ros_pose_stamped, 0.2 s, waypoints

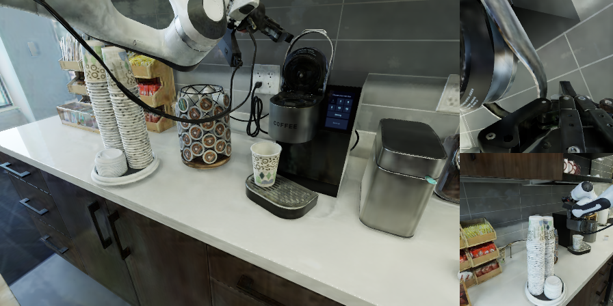R 848 -251 430, 83 -41 -37, 54 75 38, 0. Camera 167 -546 460, 71 52 -47, 58 -81 -2
pose: {position: {x: 0.8479, y: -0.2508, z: 0.4296}, orientation: {x: 0.352, y: 0.750, z: -0.009, w: 0.559}}
gripper: {position: 0.0000}

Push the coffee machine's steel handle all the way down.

pose: {position: {x: 0.8657, y: -0.2601, z: 0.4290}, orientation: {x: 0.349, y: 0.753, z: -0.012, w: 0.558}}
